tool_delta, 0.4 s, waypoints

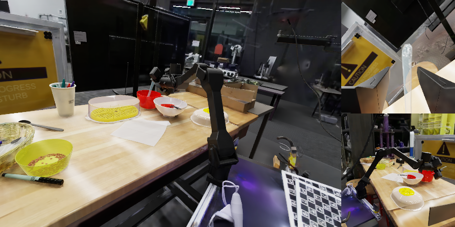R -76 211 1019, -70 18 69, 58 70 41, 37. Camera 337, 5 37 93, 99 -13 0

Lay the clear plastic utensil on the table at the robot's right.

R498501511500499500463
